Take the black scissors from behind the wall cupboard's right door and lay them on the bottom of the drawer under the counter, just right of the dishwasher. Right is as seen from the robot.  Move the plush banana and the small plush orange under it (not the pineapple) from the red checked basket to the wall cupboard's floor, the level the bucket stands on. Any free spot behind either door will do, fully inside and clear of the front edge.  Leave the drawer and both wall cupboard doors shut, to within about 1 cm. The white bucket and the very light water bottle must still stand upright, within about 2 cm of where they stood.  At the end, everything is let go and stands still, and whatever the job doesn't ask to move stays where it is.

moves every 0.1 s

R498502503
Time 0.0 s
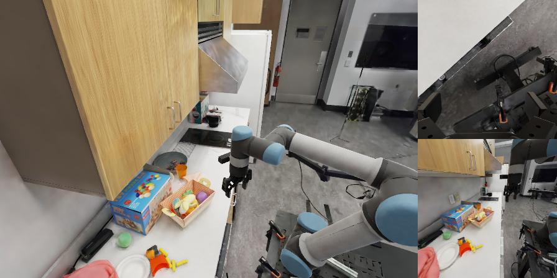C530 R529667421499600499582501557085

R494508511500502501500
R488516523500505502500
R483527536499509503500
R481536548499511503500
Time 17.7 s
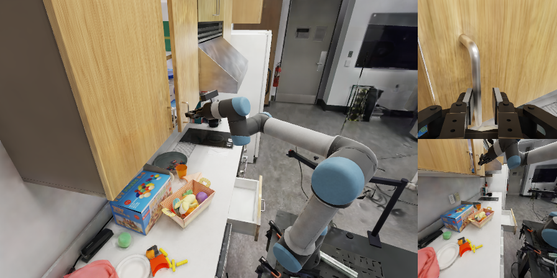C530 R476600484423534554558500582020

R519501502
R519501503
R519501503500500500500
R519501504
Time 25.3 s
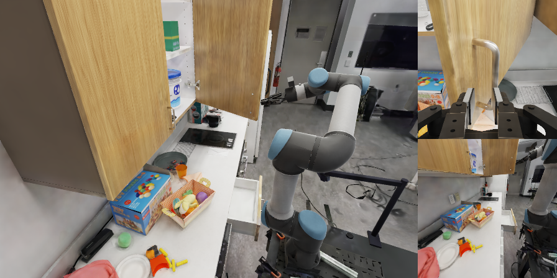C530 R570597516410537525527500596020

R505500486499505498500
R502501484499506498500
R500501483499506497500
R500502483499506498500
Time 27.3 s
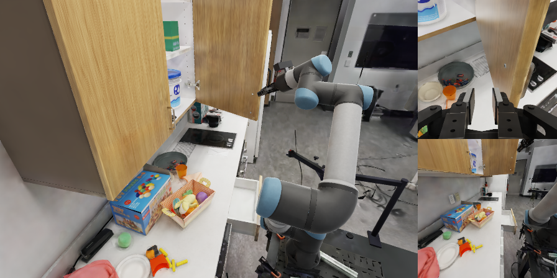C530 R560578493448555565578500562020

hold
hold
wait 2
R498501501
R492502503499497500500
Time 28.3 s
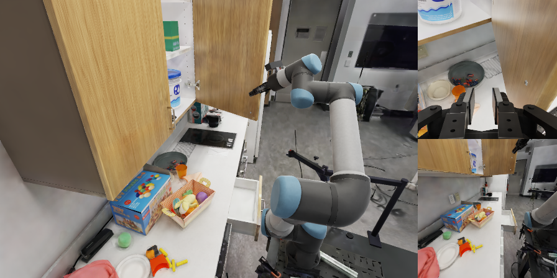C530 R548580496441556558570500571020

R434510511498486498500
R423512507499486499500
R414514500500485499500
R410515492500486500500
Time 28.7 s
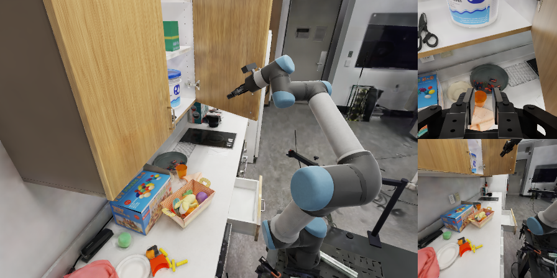C530 R521584499433558546556500583020

R410515484500487501500
R416515478501489501500
R427514476501490502500
R443511478500492501500
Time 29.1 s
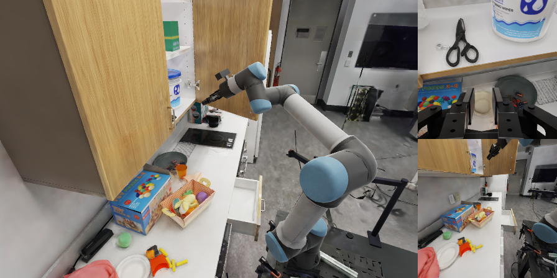C530 R492589492426556537544500590020

R464506485500495501500
R483503493
R496501499
hold
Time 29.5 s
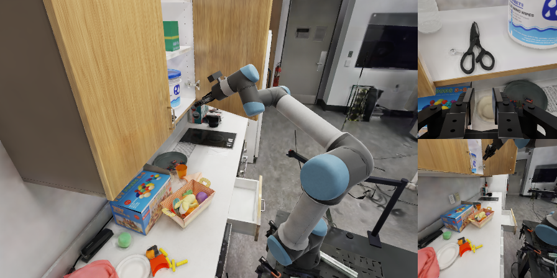C530 R485590489424556534541500591020

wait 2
R497500503
R488499508498500498500
R474498516497499496500
R460498523496498494500
R449502527496498492500
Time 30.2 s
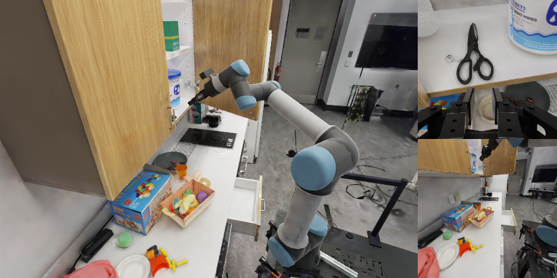C530 R475590496427561531540501592020

R440507528496497491500
R434515525496497489500
R431521521496497489500
R433527515496497489500
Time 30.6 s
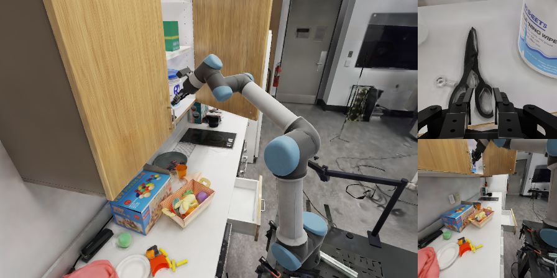C530 R453595505435571525537501593020

R438531509497497490500
R447531504498497491500
R459527501499498493500
R474518500499498496500
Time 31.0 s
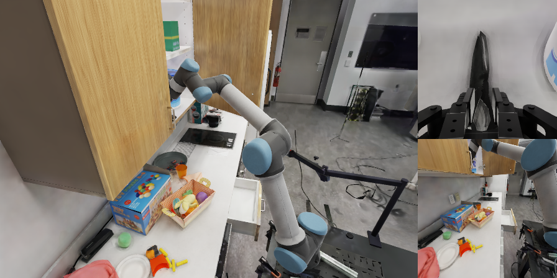C530 R435605507441578521534500594020

R488509499
R497502499
hold
hold
hold
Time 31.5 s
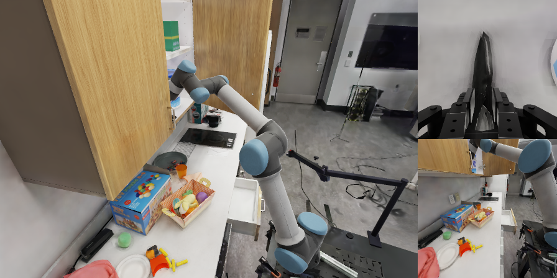C530 R433607507442579520533500594020

R499502500500500500526
R498505500500500500526
R497506500500500500525
R498505500500500500513
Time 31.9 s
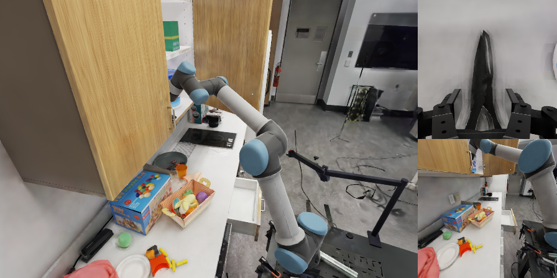C530 R432608507442579520533500594045

R498504500
R498505501
R499503500
R499503500
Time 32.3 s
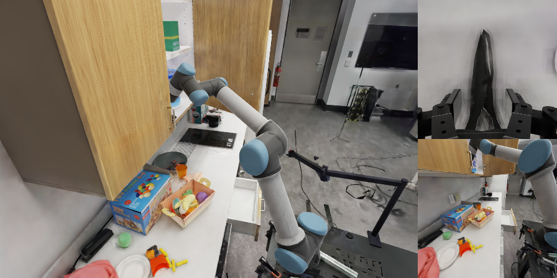C530 R432610507442579520533500594046

R499504500
R499502500
R499502500
R499502500
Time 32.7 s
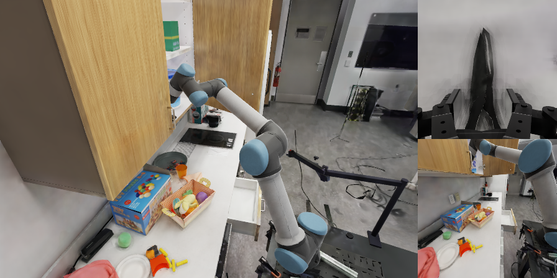C530 R432611508442579520533500594046

R499503500
R499503500
R499502500
R499501500
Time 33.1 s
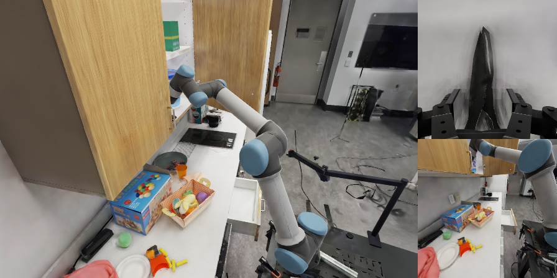C530 R431612508442579520533500594046

R499502500
R499503500
R499503500
hold
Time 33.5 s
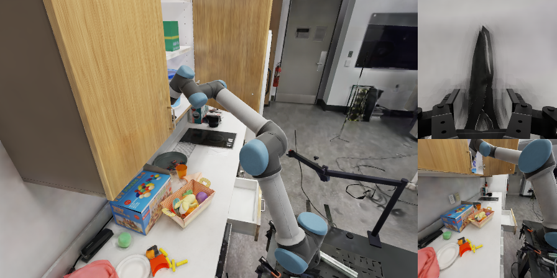C530 R431613508442579520533500594046

hold
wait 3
R500500499500500500460
R500500499500500500460
R500499499500500500460
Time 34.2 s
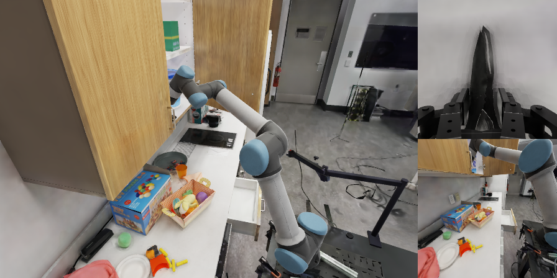C530 R431612508442579520533500594030

R501498501500500500470
R500501501500500500471
R501499502500500500471
hold
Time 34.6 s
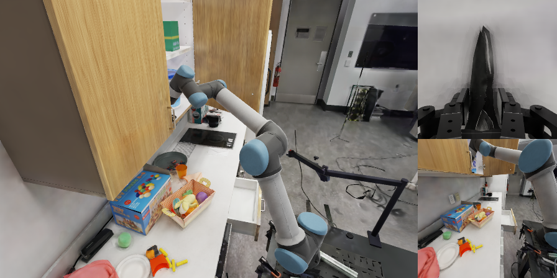C530 R431612508442579520533500594030

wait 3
R502492500
R504485500
R513471497
R520463495
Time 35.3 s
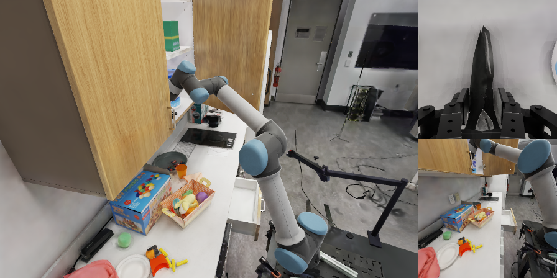C530 R434605507442579520533500594030

R517472495
R508486498
R501498500
R501498500
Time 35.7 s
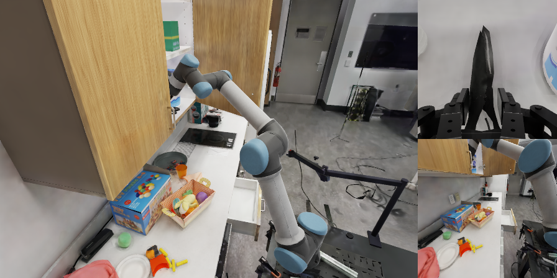C530 R436600506442579520533500594030

hold
hold
R501498500
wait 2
R503499501
R509497502500502500490
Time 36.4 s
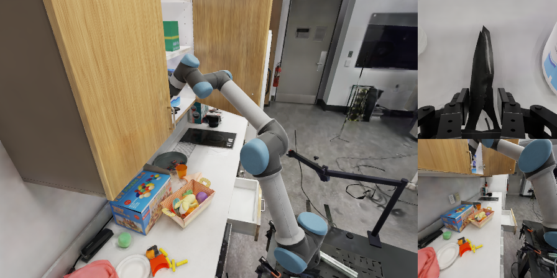C530 R437600506442579520533500594030

R520495503500505500490
R531494502501508500490
R542495502501510501490
R551496500501512501490
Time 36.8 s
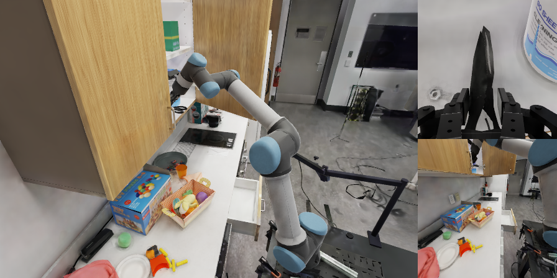C530 R449599507444579526542500591030

R558499498501514501490
R564503495501515501490
R567509492501516501490
R570514488501516501490
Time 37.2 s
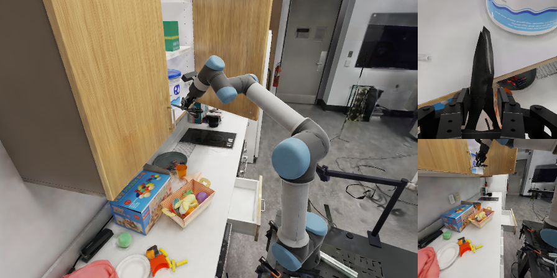C530 R471600504449578537558499581030

R569519484501516501490
R568523482502515502490
R563527481502514502490
R558529481501513502490
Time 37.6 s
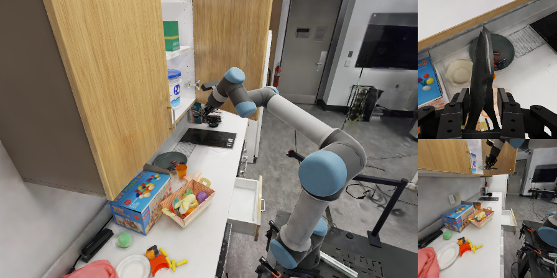C530 R495609497455576547572499569029

R550529481501512502490
R542526484501510502490
R531521487501508501490
R519513493500505500490
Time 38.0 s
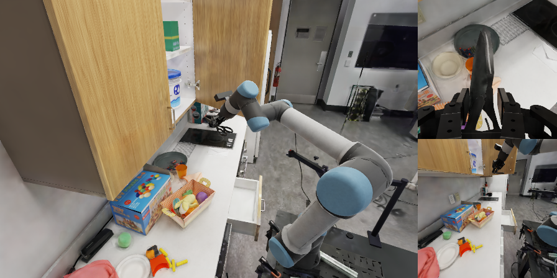C530 R509617491459574553580500560029

R508507497
R502503500
hold
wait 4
R501508507499502500490
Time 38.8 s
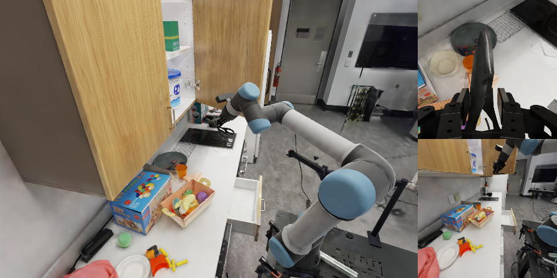C530 R510618491461575554581500559029

R503532524497508500490
R508567548494516499490
R517603566491524499490
R530630573489530499490
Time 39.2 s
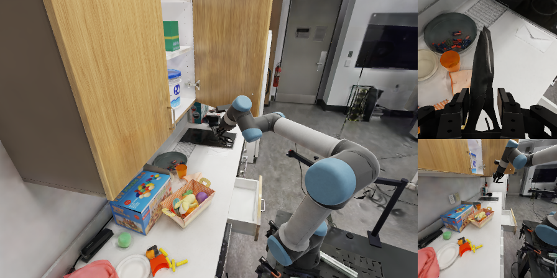C530 R514644508472579555591503541030

R524591547492522499490
R534600541492524499490
R548615534492528499490
R544605529493525499490
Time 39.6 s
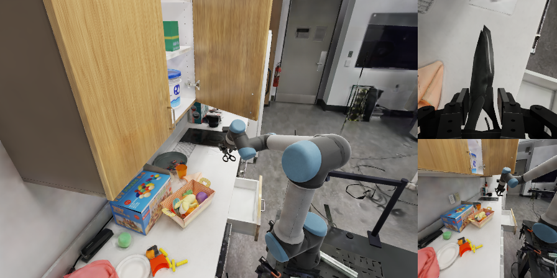C530 R526678522488584553599505513030

R550599515494525498490
R557600504494527498490
R551590502494524498490
R548574493496521498490
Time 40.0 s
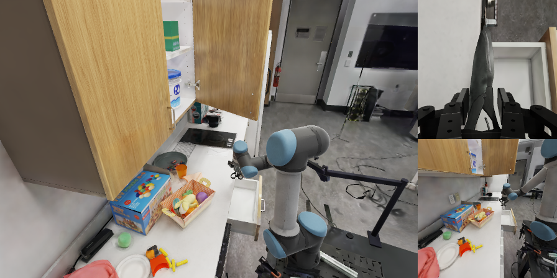C530 R546715524508588547598503478030

R547565487497520498490
R555576480496523498490
R535545485498515499490
R515520492499506499490
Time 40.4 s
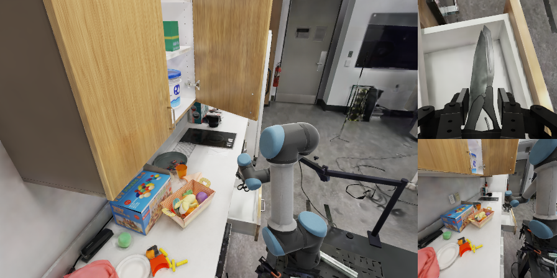C530 R561736518519589541590500457030

R504505498
hold
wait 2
R500506502
R499520506
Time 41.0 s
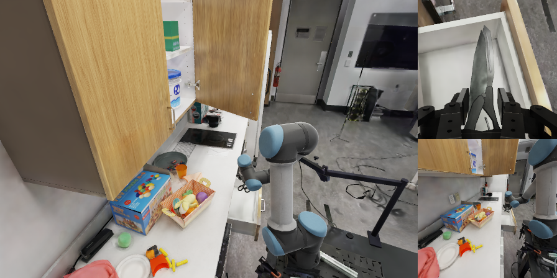C530 R562737518520589541590500457030

R497540510501500500490
R497558512502500499490
R498569509503500499490
R500573504503500499490
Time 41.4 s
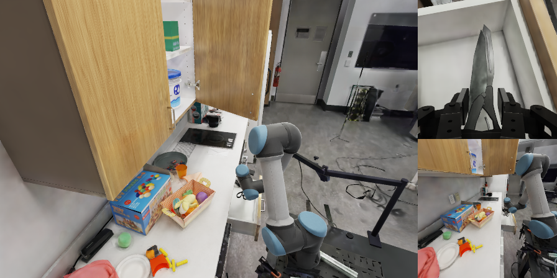C530 R561758522521588543590500457030

R501569498
R502557495502500499490
R501537495
R500517497
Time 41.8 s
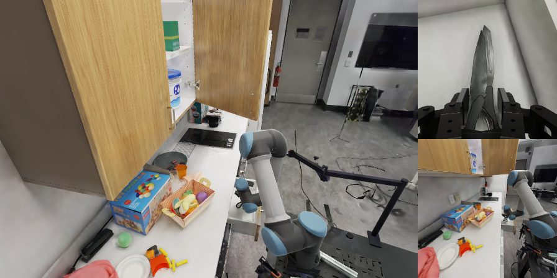C530 R562776520522587545590500457030

R499504499
hold
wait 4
R500505501
R500516501
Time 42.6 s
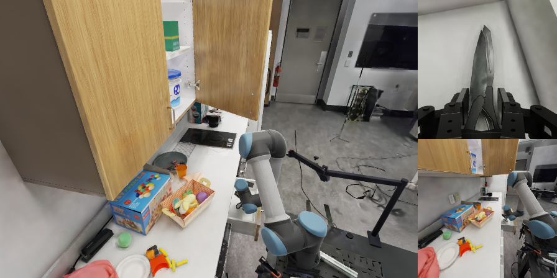C530 R562778520521587545590500457030

R500520500
R500514499
R501504499
R501501500
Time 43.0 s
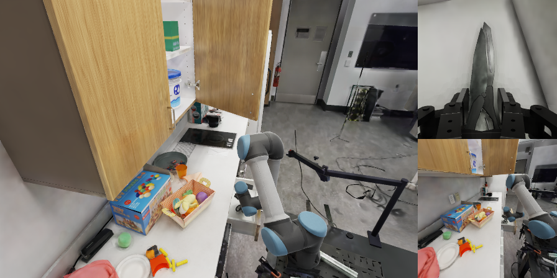C530 R562782520521587545590500457030

hold
hold
hold
R500501500500500500514
R500501500500500500512
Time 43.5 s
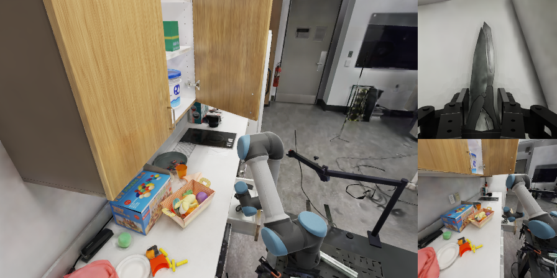C530 R562782520522587545590500457032

R500500500500500500512
R500500500500500500508
hold
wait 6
R501485500
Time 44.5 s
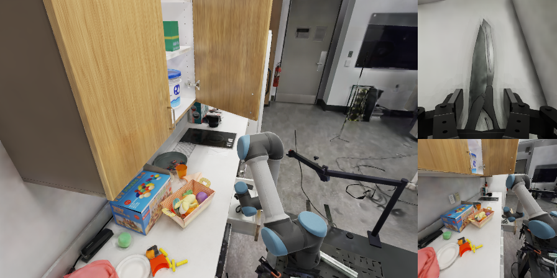C530 R562782520522587545590500457042

R501470500
R502450499
R502442498
R503436496499499500500
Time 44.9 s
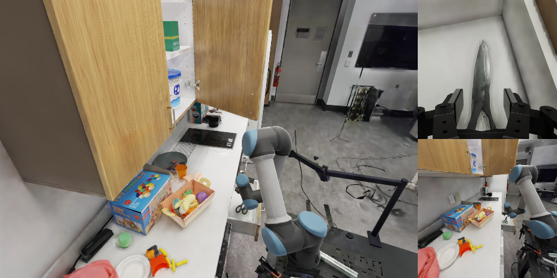C530 R562765520521587545590500457042

R504436494
R507445489494493501500
R510454485490488503500
R513464483486484504500
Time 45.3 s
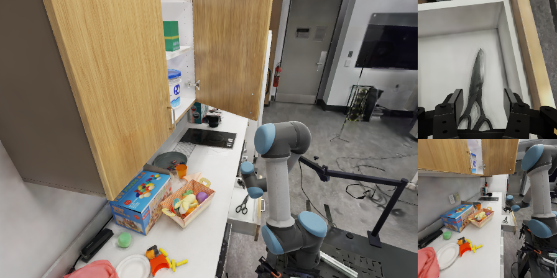C530 R565746516515591539594499466042

R513467483486484504500
R513469483486484504500
R513469483486484504500
R509480489492490502500
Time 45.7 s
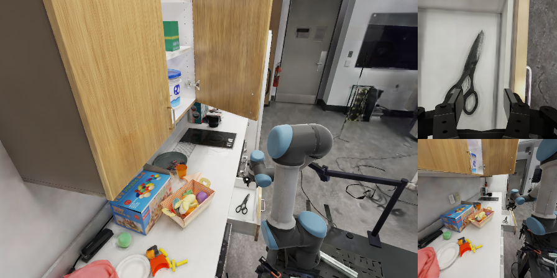C530 R569735510504597525599500485042

R504491496497496501500
hold
hold
hold
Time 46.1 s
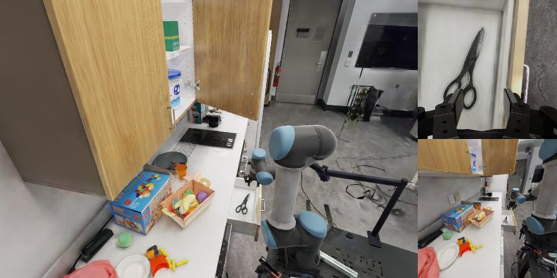C530 R570734509503597524599500487042

hold
R501500499500499500500
R502501498499497499500
R504503497498494498500
R505505495498490497500
R507507493497487496500
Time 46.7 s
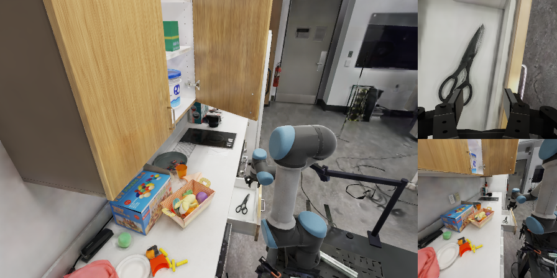C530 R571735508503597522600498495042

R509509490497484496500
R510509489496481495500
R511511487496479495500
R511511486495477494500
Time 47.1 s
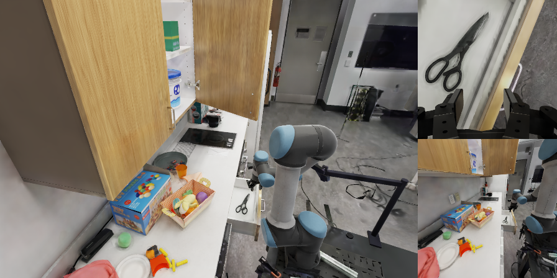C530 R574739504504598519598492519042

R512512485494476495500
R512512484494474495500
R513512483494473496500
R512512482494472496500
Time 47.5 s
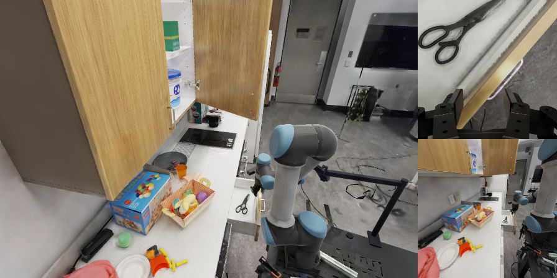C530 R578743498505599513586489550042

R512511482493473496500
R511511482494473496500
R511511482494474497500
R510510482494474498500
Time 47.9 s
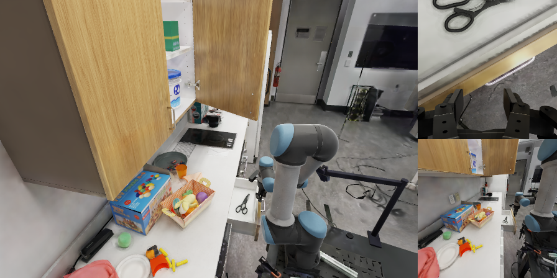C530 R582747492506600507564491577042

R509509483494475499500
R508509483494477499500
R507508485495479500500
R506507487496481500500
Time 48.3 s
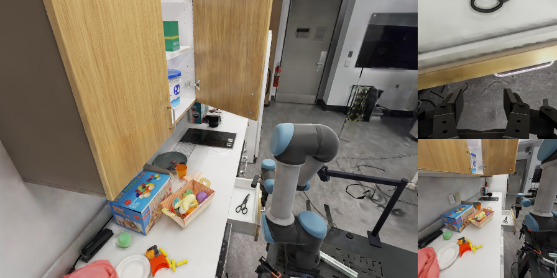C530 R585750487505600502539496592042

R505506488496484500500
R504505490497487500500
R503503492498491500500
R502502495499494500500
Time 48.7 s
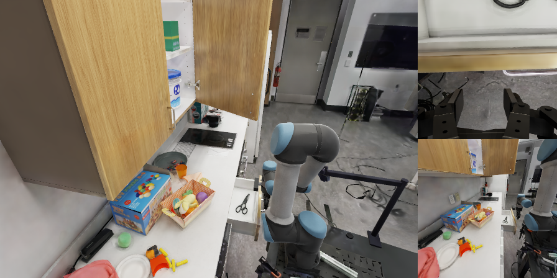C530 R586751483505600499525500597042

R501501497
hold
hold
hold
hold
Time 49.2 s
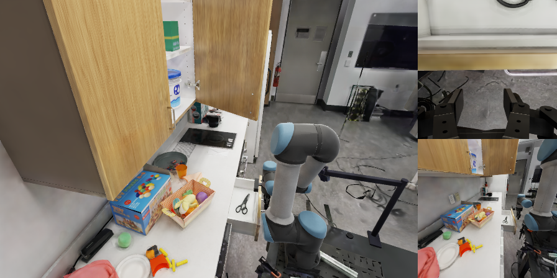C530 R586751483505600499523500597042

R499506500500500500540
R498512500500500500540
R497517500500500500540
R497517500499500500530
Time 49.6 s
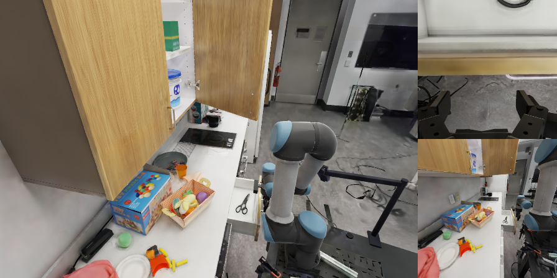C530 R586755483505600499524500597074

R497517500499500500518
R498511500500500500506
R493507501
R488504502501500502500
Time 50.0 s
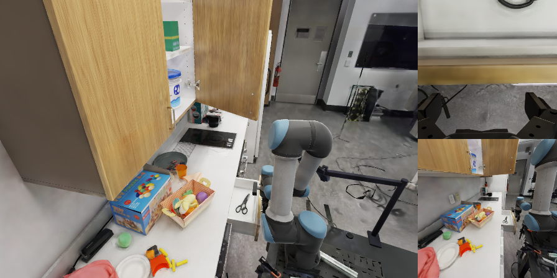C530 R584759483505600499524500597085

R483505503
R483505504500500503500
R483504504500499503500
R483504504501500503500
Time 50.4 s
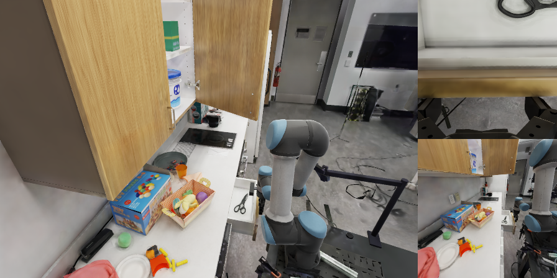C530 R579761484502600499524500597085

R483504504501500503500
R483503504501500503500
R483502504500499503500
R482500505501500503500
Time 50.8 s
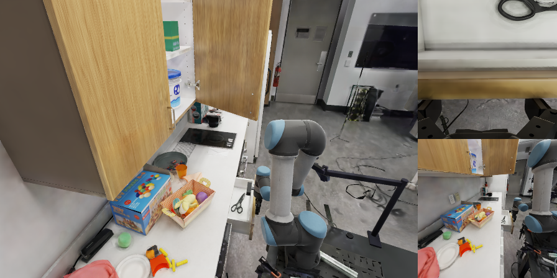C530 R574761486499600500523500597085

R481501505501500503500
R481500504501500504500
R481501504501500504500
R481500504501500504500
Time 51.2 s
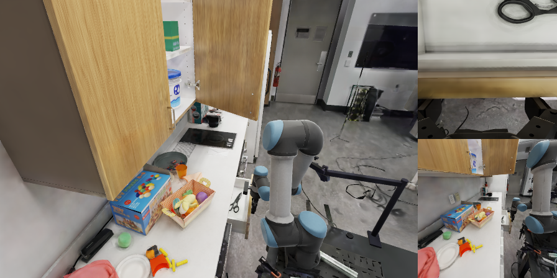C530 R567762487494600501524500597085

R483501504
R484500504501499503500
R483501504501500504500
R481500505501500506500
